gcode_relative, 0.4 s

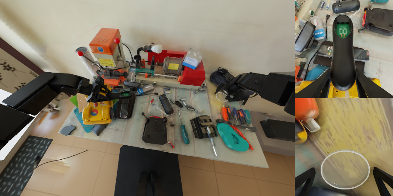R 560 -526 16, -6 3 -100, 64 76 -1, 99. L 472 226 159, 7 -69 -72, -99 -11 0, 42. Base. Camera 216 25 594, 49 -1 -87, 0 -100 1

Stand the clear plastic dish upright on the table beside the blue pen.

T1 G91 G1 X1.3 Y0.0 Z-2.7 A0.1 B0.1 C-0.1 S100.0
T2 G91 G1 X0.0 Y0.0 Z0.0 A0.0 B0.0 C0.0 S31.0
